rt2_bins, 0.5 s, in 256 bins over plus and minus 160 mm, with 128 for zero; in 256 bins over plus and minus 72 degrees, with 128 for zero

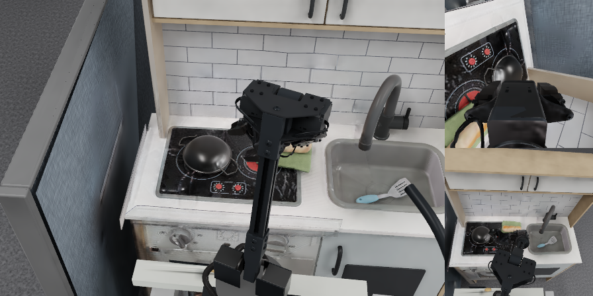R 292 41 165, 24 78 -58, 18 55 81, 56. Camera -405 -10 900, 68 9 -73, 12 -99 -1

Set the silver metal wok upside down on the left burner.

0 126 128 126 128 128 128 1
